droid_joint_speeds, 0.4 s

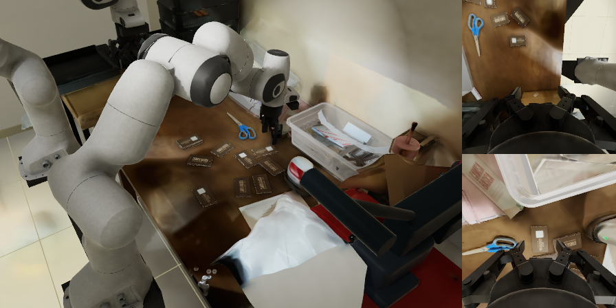R joints 12 41 8 -92 -7 132 -8, 657 -82 70, -1 0 -100, -25 -97 0, 72. L joints 0 -40 0 -154 0 112 44, 324 303 295, -3 0 -100, -100 -1 3, 85. Camera -43 -869 886, 42 63 -65, 83 -56 0

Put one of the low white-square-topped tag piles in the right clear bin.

[0.01, 0.06, 0.00, 0.04, -0.03, 0.02, -0.02, 0.15, 0.00, 0.00, 0.00, 0.00, 0.00, 0.00, 0.00, 0.00]
